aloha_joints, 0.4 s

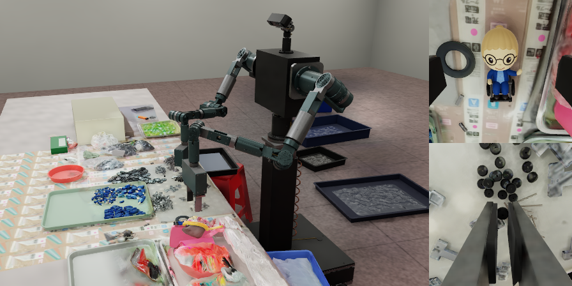R joints -53 107 64 -59 2 98 70, 487 -42 36, 1 0 -100, -64 -77 0, 7. L joints -128 -77 125 -79 -31 104 146, 575 374 108, 1 0 -100, -4 100 0, 79. Camera 993 1737 871, -32 -88 -34, -94 35 0
[-2.240, -1.336, 2.176, -1.387, -0.545, 1.822, 2.549, 0.99, -0.933, 1.868, 1.123, -1.023, 0.041, 1.711, 1.222, 0.08]

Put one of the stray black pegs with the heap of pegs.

[-2.238, -1.337, 2.179, -1.381, -0.544, 1.820, 2.550, 1.00, -0.930, 1.881, 1.124, -0.978, 0.030, 1.679, 1.229, 0.03]
